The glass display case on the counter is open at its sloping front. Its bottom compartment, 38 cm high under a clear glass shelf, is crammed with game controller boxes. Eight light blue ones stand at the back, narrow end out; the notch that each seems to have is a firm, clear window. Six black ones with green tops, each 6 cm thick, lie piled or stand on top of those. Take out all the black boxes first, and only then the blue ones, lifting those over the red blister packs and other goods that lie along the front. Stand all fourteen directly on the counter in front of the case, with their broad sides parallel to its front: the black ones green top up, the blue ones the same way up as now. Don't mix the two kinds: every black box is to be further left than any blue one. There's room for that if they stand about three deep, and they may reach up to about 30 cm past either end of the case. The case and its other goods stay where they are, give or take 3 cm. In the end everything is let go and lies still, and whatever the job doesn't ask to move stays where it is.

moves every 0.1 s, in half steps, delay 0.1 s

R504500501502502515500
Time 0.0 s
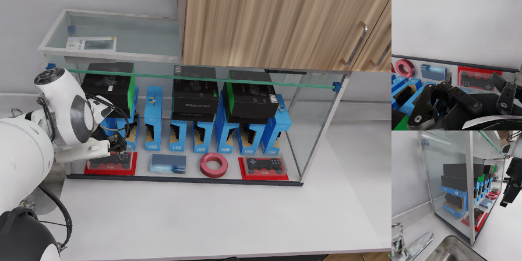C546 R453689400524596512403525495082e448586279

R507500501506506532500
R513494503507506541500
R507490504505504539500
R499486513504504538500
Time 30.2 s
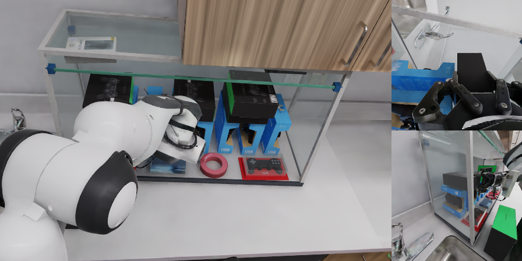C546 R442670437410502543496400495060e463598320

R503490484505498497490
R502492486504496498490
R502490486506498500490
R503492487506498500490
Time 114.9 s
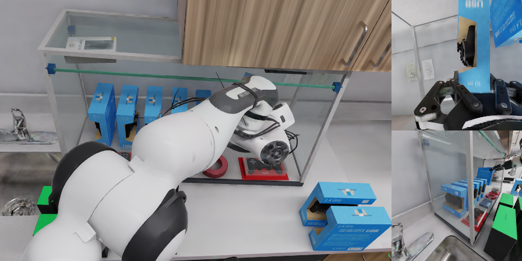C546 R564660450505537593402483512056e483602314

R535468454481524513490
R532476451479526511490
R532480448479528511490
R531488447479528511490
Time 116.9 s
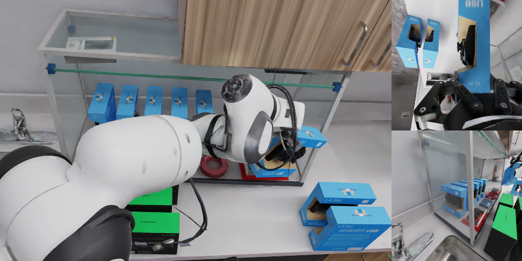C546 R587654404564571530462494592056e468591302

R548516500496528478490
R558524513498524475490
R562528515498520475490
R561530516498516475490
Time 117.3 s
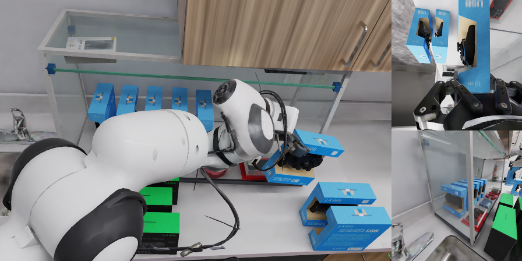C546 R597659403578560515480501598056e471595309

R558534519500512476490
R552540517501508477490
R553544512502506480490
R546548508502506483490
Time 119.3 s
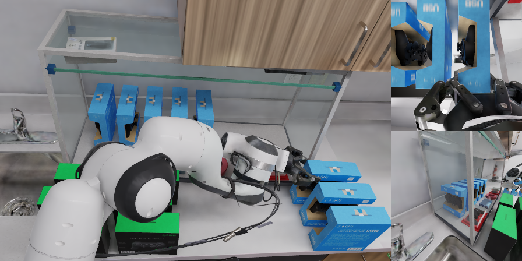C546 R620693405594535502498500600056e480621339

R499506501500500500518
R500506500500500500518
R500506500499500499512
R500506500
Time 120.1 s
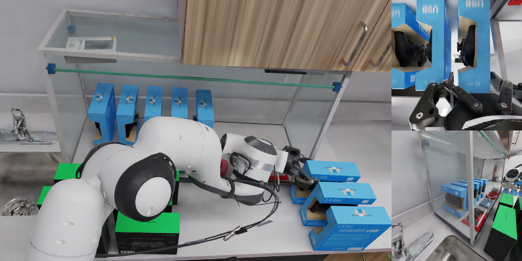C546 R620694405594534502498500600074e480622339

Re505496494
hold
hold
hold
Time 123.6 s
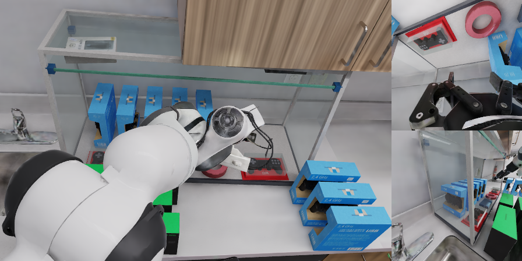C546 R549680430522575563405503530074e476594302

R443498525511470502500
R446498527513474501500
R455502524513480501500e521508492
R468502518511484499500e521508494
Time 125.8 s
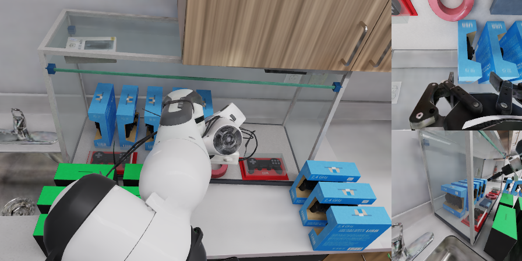C546 R528682443496562579400500495074e490600298

R501536544
R502526537
R503522532
R501514520500500500460
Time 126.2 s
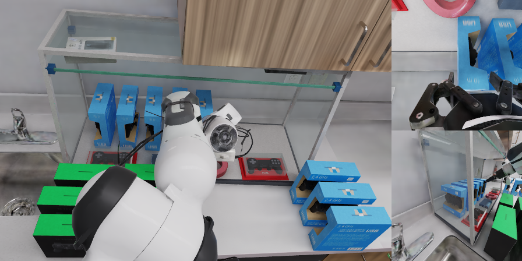C546 R528689452496561579400499495074e495606305

R502506510500500500460
R501502501499500499460
R501500501500500497460
R513482498504502501460
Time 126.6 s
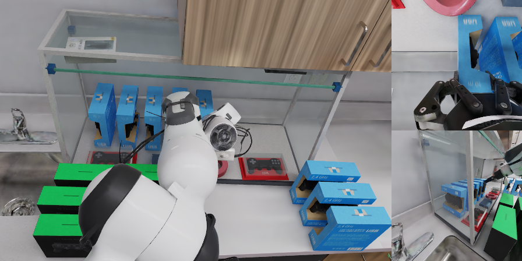C546 R528690453496561579400500495056e496607307

R525464493507502504460
R536444492510502506460
R535438494510502509490
R517462499506502505490
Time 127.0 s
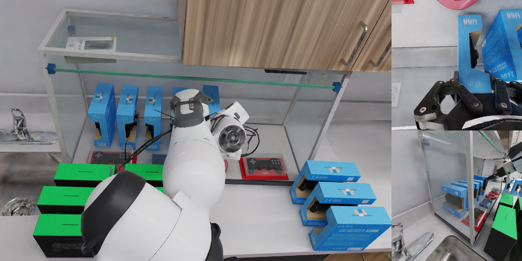C546 R534682452496557582400497497056e498607303

R503488500
R493502502
hold
R503496500
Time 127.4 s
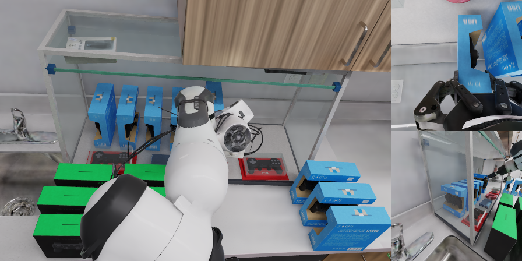C546 R534680452495556583400495497056e498606302

hold
hold
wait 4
R517478493504502504490
R533454487509506508490
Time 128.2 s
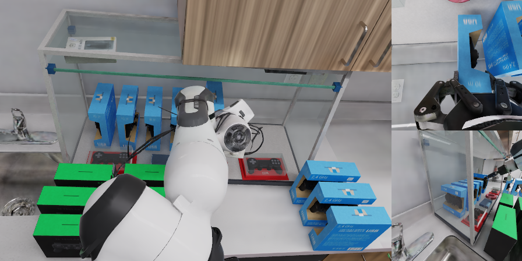C546 R535679452496556583400495498056e498606301

R547446474508510509490
R542456468502512510490
R536468462496516510490
R537468458494518510490
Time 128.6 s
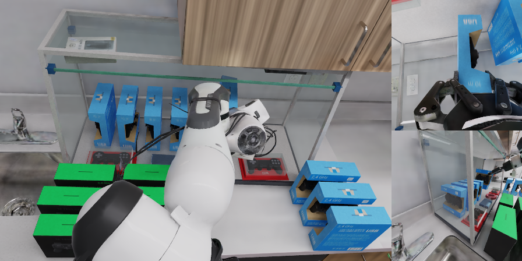C546 R545669446499553585401488506056e495603297

R538478448489522509490
R536484444486526509490
R529490440485528508490
R527492439483528507490
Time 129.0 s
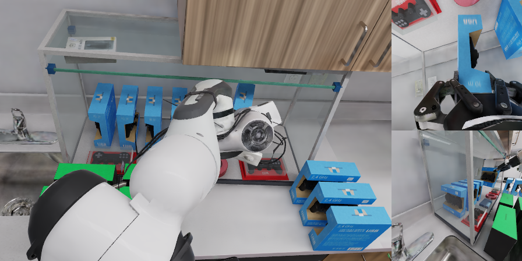C546 R553664436510559580405482525056e484596295

R527498436485530505490
R526500435485530505490
R519504434486530504490
R518502431486530504490
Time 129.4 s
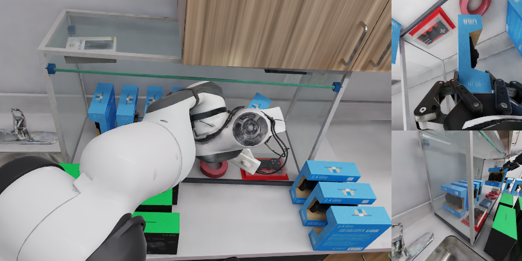C546 R558663422523568570413482547056e469590297

R517506432487530502490
R516508431489530501490
R517512430491530498490
R517512430490532496490
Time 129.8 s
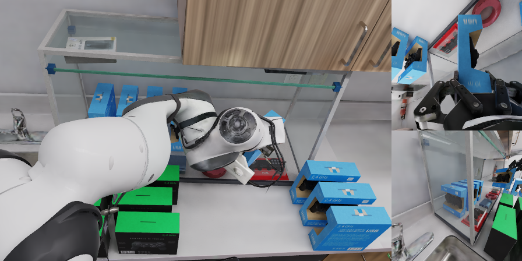C546 R562664408536573558426485566056e456588298

R516514434491532495490
R516516434491532495490
R516520434494530492490
R516522434494530492490e457508521
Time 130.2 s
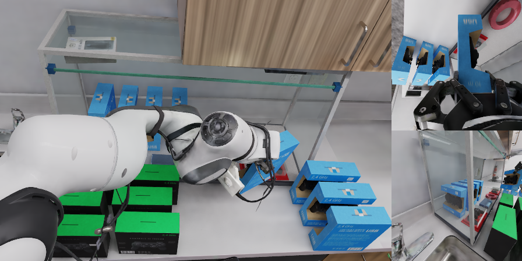C546 R565667394550575543443491582056e445589301

R516526437495532490490e462512528
R517528438495532490490
R519530439496530489490
R519530442496528489490
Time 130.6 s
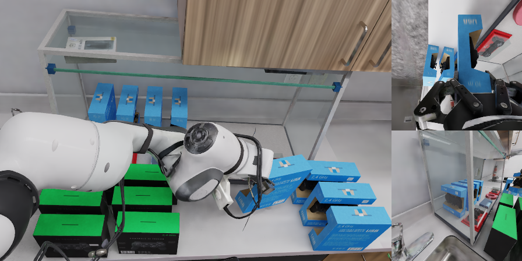C546 R568673380562573528463496593056e436592308

R521534443498528487490
R522536445498528487490
R522542450499526486490
R526542456499524486490
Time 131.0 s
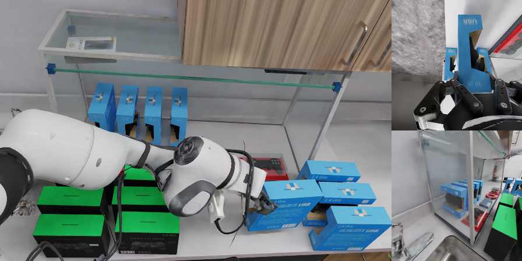C546 R572680368572568513483500599056e430598319

R518526476499514492490
R516522488500508494490
R517522493502506494490
R520532486501508493490
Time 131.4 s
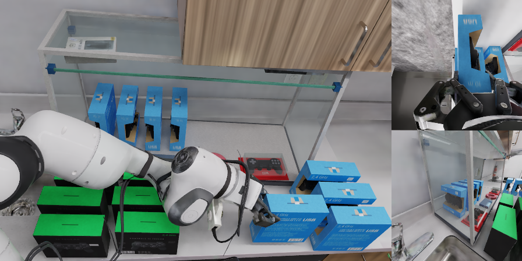C546 R576686363577564505494500600056e429604328

R515522492500506494490
R504516501
R504514501
R504516498
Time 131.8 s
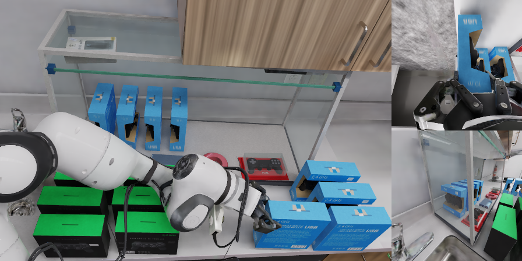C546 R578691362578562502497501600056e432608333

R504514501
R501512501
R503512500
R503508500
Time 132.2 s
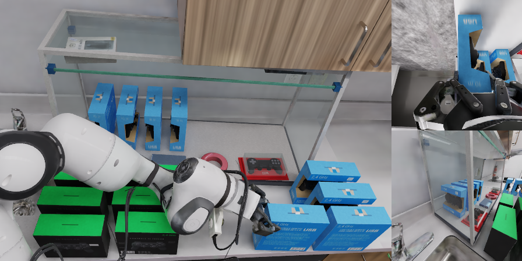C546 R578695362578562502497501600056e434608334

R503506500501500499518
R501502501501500499518
R501500501500498497518
R500502500500498500512
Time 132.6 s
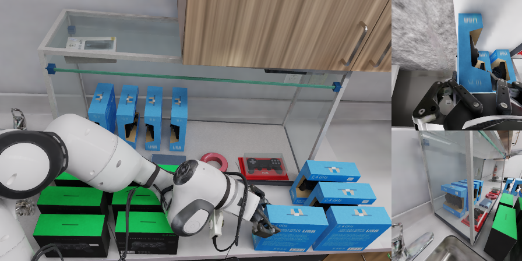C546 R578696362579562502497500600066e435609335

hold
hold
hold
hold
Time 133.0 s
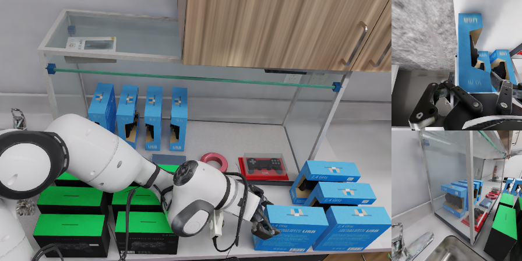C546 R578696362579562502497500600074e435608334

hold
hold
hold
hold
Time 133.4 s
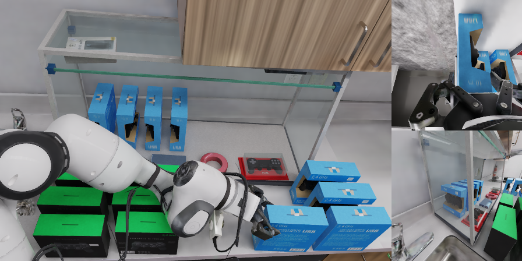C546 R578696362578562502497500600074e434608334

hold
R479484500
R459468498
R436464500499498501500
R432470501496496504500
R438476512495488509500
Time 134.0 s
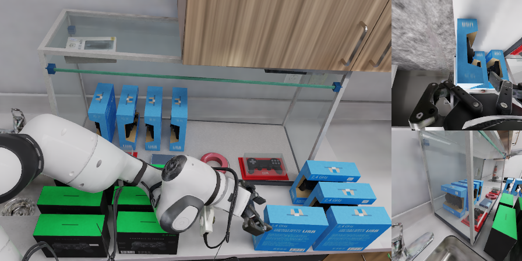C546 R570691362578562504495501600074e425607329

R443476525495482512500
R451482540497478516500
R459484546494476516500
R465486557494472516500
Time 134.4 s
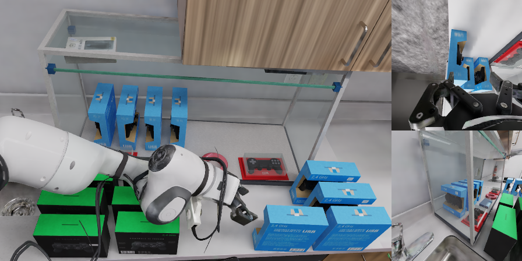C546 R559687369571569511481504598074e419602318

R470488559495472517500
R473494561495472517500
R476492564495470517500
R476494564497468516500
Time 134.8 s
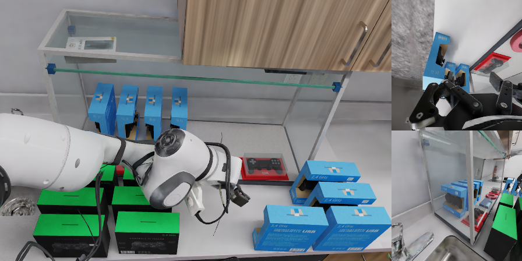C546 R552685381559577522460504592074e426595310

R477496562497468516500
R480498562498468514500
R477496565501468514500
R477498565502468513500
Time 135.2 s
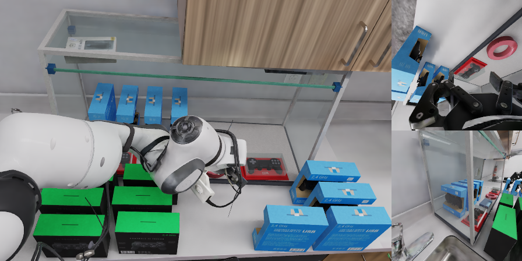C546 R548685395544583533439501579074e439590304

R478502564502466513500
R476502564505466510500e581496478
R474504565506466508500
R473506561507468507500
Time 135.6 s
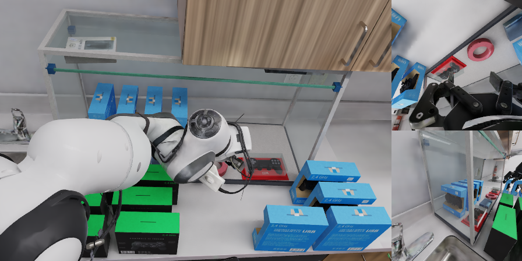C546 R543686408528585544422494562074e454589299

R471502563509468505500
R464500559511468502500
R458502559513468501500
R454500552514470499500
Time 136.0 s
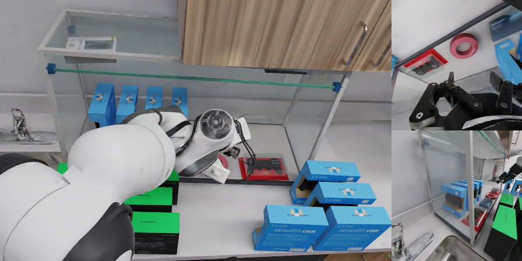C546 R536687421515582555409489541074e467590298

R451496550515472498500
R449492543517474493500
R444490539515476492500
R441488531515478492500
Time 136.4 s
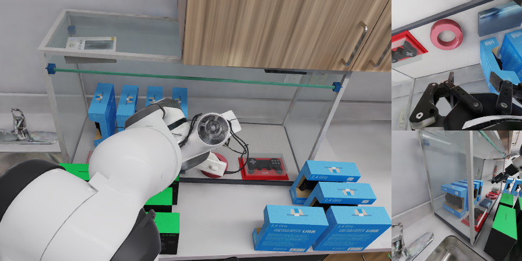C546 R526686431505576565403489520074e475592297

R441486528516480490500
R465492515510490495500
R468494512507492495500
R465488515508490494500
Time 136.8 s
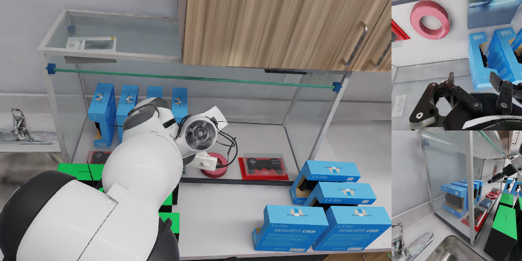C546 R516684436501569572401494508074e480594295

R457486518510490495500
R479498506505494497500
R485496505503494497500
R479496508504496498500
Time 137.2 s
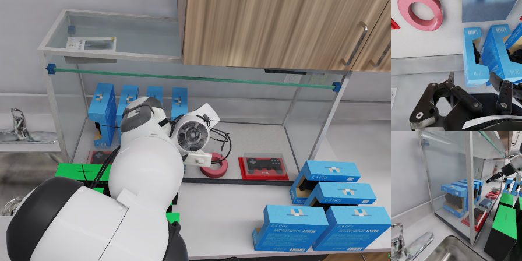C546 R511681438500565576400497502074e483595294

R478496510504496498500
R483498507503496497500
R486498507503496497500
R483496507
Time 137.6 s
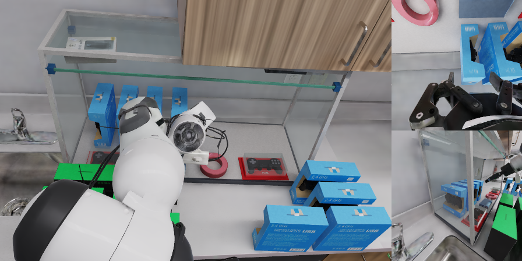C546 R508680440499563577400499499074e485596293

R483500507504496498500
R486500507
R492500503
R496502499
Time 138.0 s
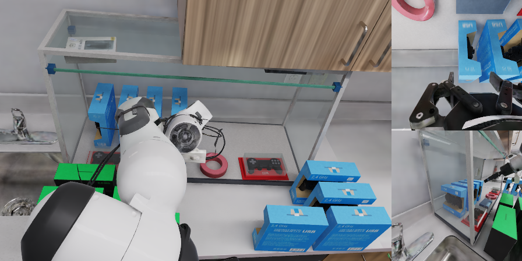C546 R505680441498561579400500498074e487597293

hold
hold
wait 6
R500514518
R501528535
